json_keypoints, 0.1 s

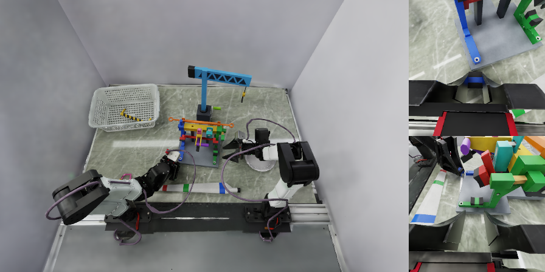R 277 -125 64, 8 98 -18, 100 -8 -1, 48. L 221 115 28, 79 -40 -47, -46 -89 0, 32. Camera -150 -2 952, 50 -2 -86, 0 -100 2
{"right": {"points": [267.7, -242.4, 84.6, 243.7, -121.8, 63.8, 311.0, -127.4, 63.3]}, "left": {"points": [126.5, 163.6, 84.3, 209.1, 92.1, 28.3, 232.9, 138.4, 28.5]}}

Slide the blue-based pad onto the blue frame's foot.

{"right": {"points": [268.0, -242.3, 84.8, 243.6, -121.8, 64.0, 311.7, -127.4, 63.4]}, "left": {"points": [132.6, 157.6, 94.6, 225.3, 97.5, 46.7, 234.4, 115.2, 46.2]}}
